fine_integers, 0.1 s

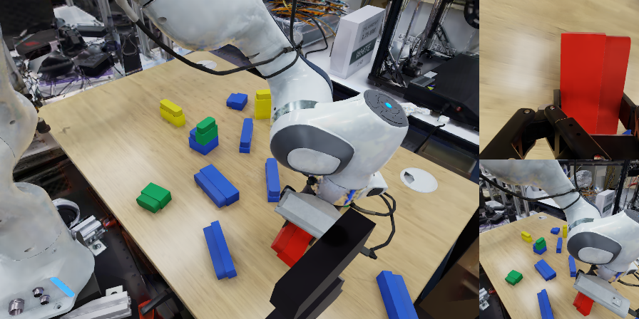R 453 -227 62, -11 20 -97, -43 87 23, 57. Camera 138 -487 624, 40 62 -68, 84 -54 0
45345,-22681,6227,6962,-29813,-3384,5709

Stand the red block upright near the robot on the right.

44274,-21707,6369,8895,-28298,-5646,1727
